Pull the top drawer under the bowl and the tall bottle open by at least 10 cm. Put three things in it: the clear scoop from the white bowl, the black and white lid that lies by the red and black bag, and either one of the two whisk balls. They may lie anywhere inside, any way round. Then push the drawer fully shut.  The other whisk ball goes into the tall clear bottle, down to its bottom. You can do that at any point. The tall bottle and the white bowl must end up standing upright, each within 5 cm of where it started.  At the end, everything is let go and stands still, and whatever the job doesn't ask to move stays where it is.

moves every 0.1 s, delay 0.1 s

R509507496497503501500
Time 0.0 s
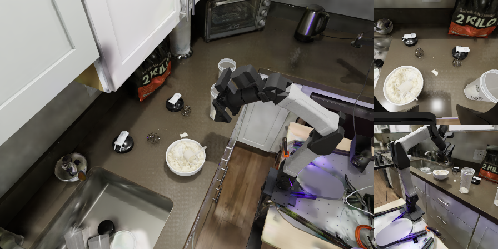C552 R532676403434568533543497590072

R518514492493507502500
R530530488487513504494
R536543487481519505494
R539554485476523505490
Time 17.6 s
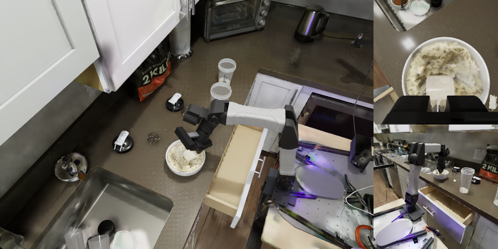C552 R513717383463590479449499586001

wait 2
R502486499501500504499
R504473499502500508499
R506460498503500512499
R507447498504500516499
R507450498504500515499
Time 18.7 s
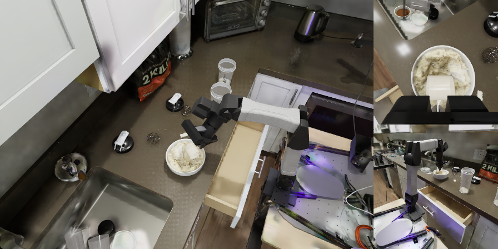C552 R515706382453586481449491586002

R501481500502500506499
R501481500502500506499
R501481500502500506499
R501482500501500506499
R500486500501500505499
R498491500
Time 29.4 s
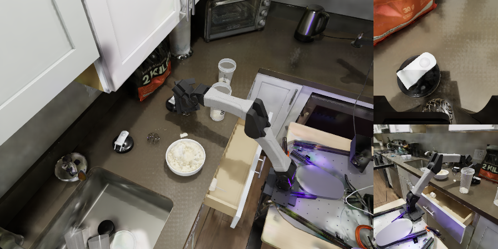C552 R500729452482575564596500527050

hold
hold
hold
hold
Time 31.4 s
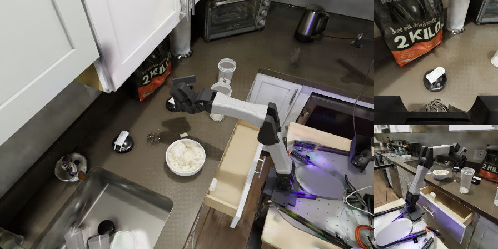C552 R497698439476550583596500528040

R529393529518495507500
R540395522514491507500
R547400511510486506500
R555421497503482503500
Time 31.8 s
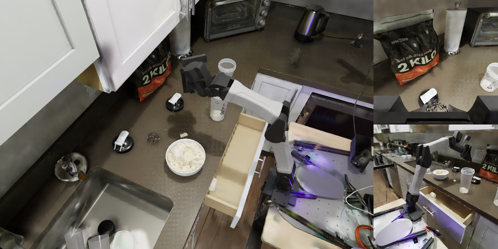C552 R506675447470539587594499533040

R557439488498479501500
R556464484491478497500
R550480484488477494500
R545497486485479492500
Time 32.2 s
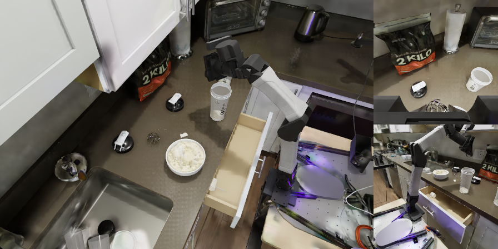C552 R528663446460550576588497548040

R542507486483480491500
R531507489487485493500
R520507494491488495500
R506502498496492498500
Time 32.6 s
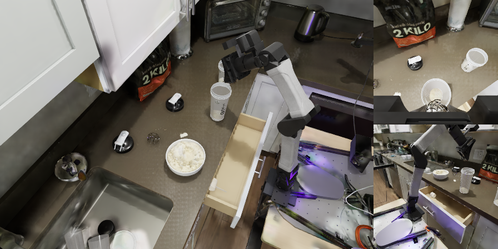C552 R546667441458571557580499560040

R500496501500495500500
R497492503503497502500
R498492503503499502500
R499493504503500501500
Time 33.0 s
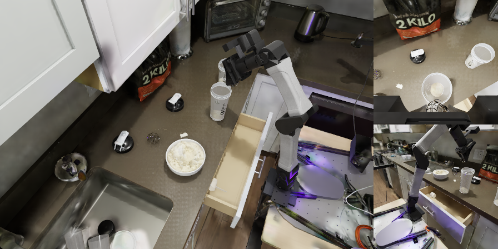C552 R547669440457574551576500565040

R500493504504500501500
R500495504503500501500
R501497503
R502498501
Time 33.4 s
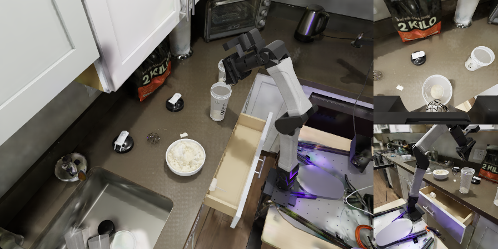C552 R546668440455573552576500565040

R501498501
R501498501
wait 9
R498507502499500499500
R495517505497500498500
R491530510496500496500
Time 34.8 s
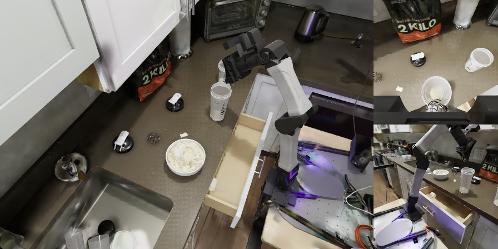C552 R545668442455572553576500565040

R488537513494500495500
R489539511493500494500
R489540511492500493500
R491541509491500493500
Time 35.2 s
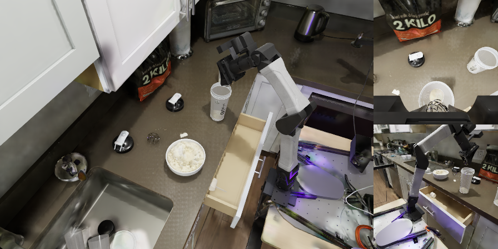C552 R542675446456574551576500565040

R492539508491500493500
R495529504493500494500
R497520502496500496500
R499516500496500497518
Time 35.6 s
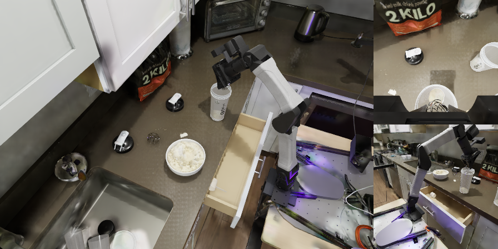C552 R540682448459578548576500565040

R499515499496500497518
R500513498497500497508
R500513499497500497500
R499511499497500497500
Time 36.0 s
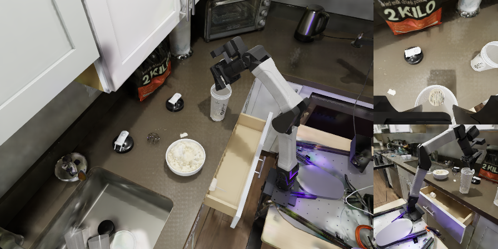C552 R540684448460579547576500565058

R499505499
R499505500
R499503500
hold
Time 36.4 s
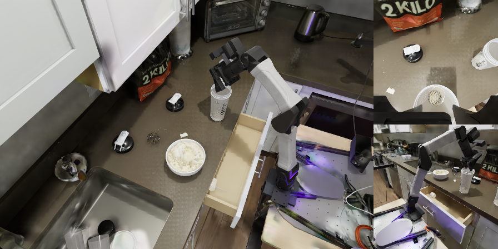C552 R540686448461580545576500565058

hold
hold
R500498501
R500497501
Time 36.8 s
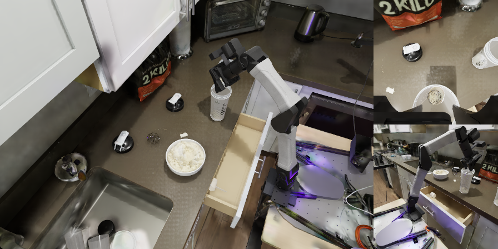C552 R540687448462581545576500565058

R500497501
R500497500
hold
hold
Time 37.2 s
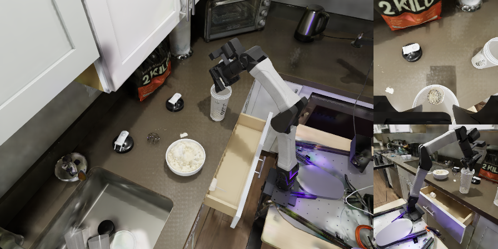C552 R540687449462581545576499565058

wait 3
R503485496504500503500
R506472493506500506500
R506463490510505508500
R505455487514510510500
R477464488518517511506
R451482488519522510506
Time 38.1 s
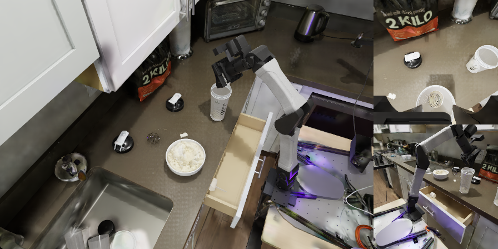C552 R539676448459572556579498561059

R432506490517525508510
R431524493515530506506
R437541503515532504508
R443553509515532504500
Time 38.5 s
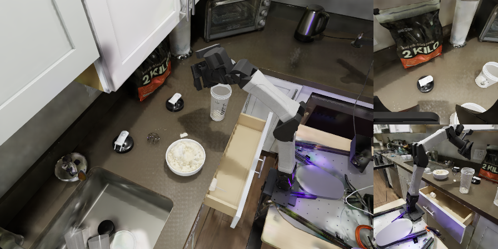C552 R514672442461551577589498546070

R458564517512530502500
R470570522510528501500
R477573527509525502500
R479574528508522502500
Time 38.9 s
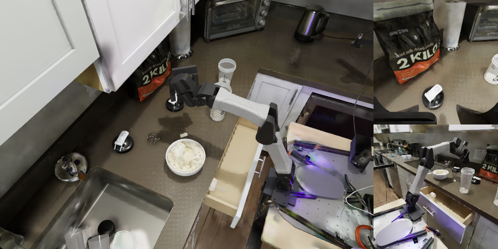C552 R495690446481537591598500521072

R484565524506518501500
R487556520505516501500
R490531515505512504500
R493509511505509507500
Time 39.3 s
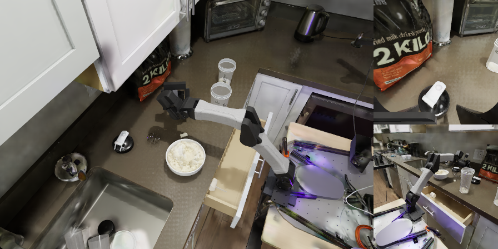C552 R489712454498532595600498503072

R496495507504505507500
R498494504503503505500
R499500502501502502500
R499503501
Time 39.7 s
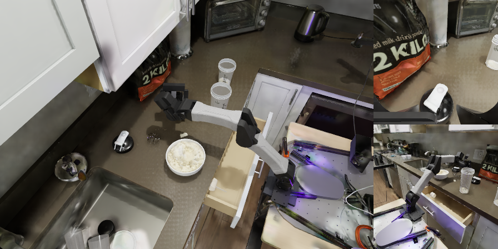C552 R488712456501528596600502498072

R498503500
R498507500
R499509500
R499507500
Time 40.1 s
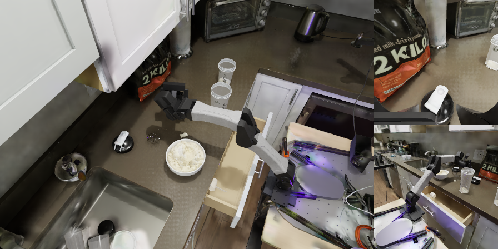C552 R487711456502528596600504497072

R500504500
hold
hold
hold
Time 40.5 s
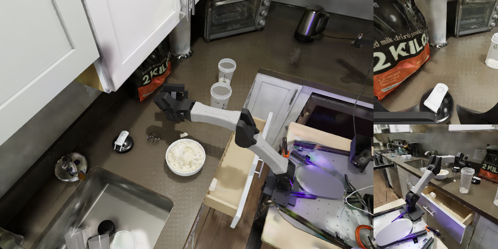C552 R487713456502528596600503497072

R498508507500499499500
R496517515499499498500
R495525522498499496500
R497531530497499494500
R501523530498499495500
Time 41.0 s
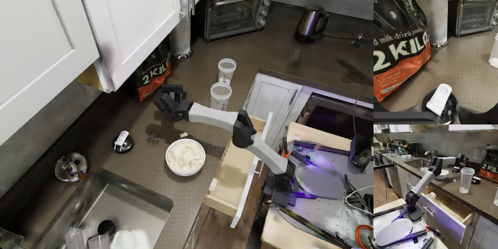C552 R485717459503528596600503496072

R503511526498498497500
R501500515
R497495507500497501500
R496496502500497500500
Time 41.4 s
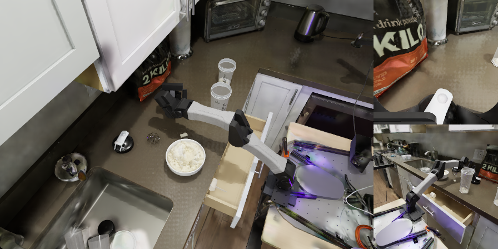C552 R487722467505529596600500495072

R497498501
R497499500
R497499501
R497499501
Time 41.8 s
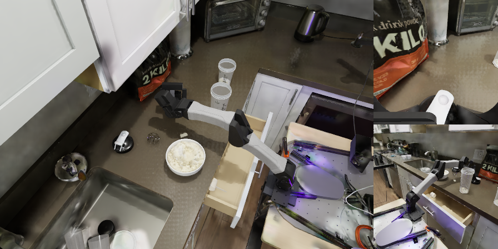C552 R487722467504529596600499496072

R498498501
hold
hold
R500500501500500501460
